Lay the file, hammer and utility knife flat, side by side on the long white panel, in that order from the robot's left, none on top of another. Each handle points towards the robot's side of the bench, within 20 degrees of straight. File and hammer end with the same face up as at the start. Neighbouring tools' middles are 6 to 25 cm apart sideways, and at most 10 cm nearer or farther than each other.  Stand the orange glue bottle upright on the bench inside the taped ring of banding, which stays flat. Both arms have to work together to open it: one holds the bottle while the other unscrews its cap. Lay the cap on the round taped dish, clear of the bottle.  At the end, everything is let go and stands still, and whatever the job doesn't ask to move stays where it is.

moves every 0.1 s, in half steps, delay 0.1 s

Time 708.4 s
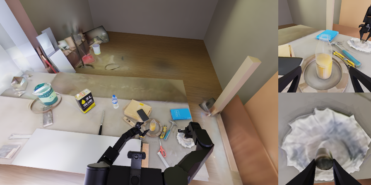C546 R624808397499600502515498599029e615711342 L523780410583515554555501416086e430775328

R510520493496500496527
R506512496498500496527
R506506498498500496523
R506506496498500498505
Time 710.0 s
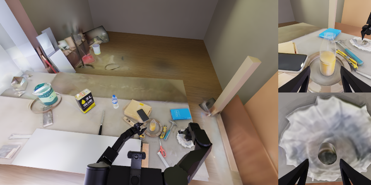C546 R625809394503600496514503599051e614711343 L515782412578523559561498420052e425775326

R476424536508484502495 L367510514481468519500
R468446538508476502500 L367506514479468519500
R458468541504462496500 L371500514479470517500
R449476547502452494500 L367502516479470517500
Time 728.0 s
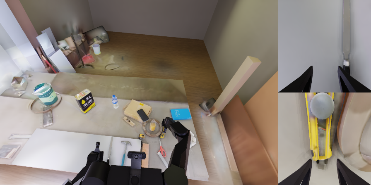C546 R577816430499598520407491535043e584717363 L421791347500591542600501499044e377747265

R501504490
R506502494
R506502496
R506502494
R506502496
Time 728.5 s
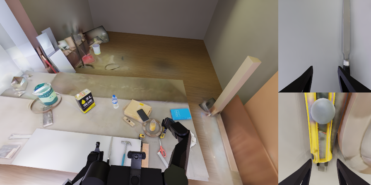C546 R577816429498598520407491535043e584717363 L421791347500591542600501499044e377747265

R502502496
hold
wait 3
R498504494500500500495
R495506488500500500495
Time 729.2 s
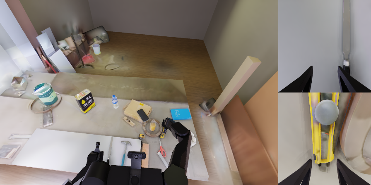C546 R577816429499598520407491535042e585717362 L421791347500591542600501499044e377747265

R495506490498500500464
R498504494498500500467
R498502498500500500476
R498502498500500500476
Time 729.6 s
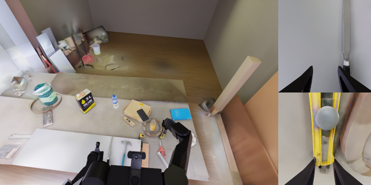C546 R577817428499598520407492535031e586717362 L421791347500591542600501499044e377747265

R498504498500500500476
R498504498
R498502498
R498504498
R498502498
R498502498
R504490498
R508476498
R512446499
R512422505
R507418518
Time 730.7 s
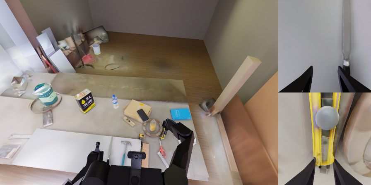C546 R578810426499598519407492536031e590713361 L421791347500591542600501499044e377747265

R501436518
R496470508
R498484506
R504484508
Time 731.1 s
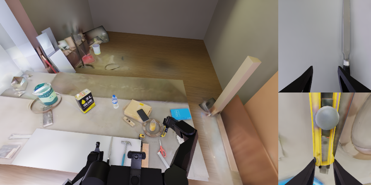C546 R578806426498598519407491535031e593708360 L421791347500591542600501499045e377747265

R504484508
R505484510
R507486510
R506490508
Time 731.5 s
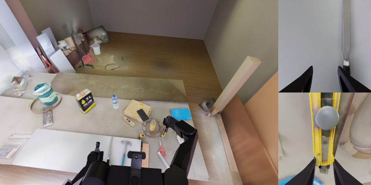C546 R577804427498598520407491535031e593708360 L421791347500591542600501499045e377747265

R504496502
R504500502
R504498502
hold
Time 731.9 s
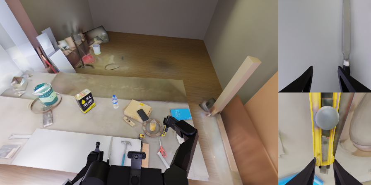C546 R578803427499598520407492536031e595706359 L421791347500591542600501499045e377747265

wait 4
R495490486
R490478473
R474456437500492502490
R456442408498488502490
R437452380496480506490
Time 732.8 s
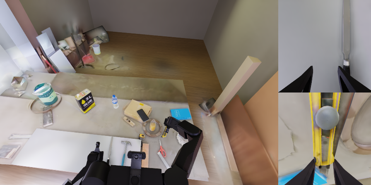C546 R579796417502598520407494537031e601702355 L421791347500591542600501499045e377747265

R426470370498474506490
R408494365496474506490
R396502372496474506490
R373506391496476506490
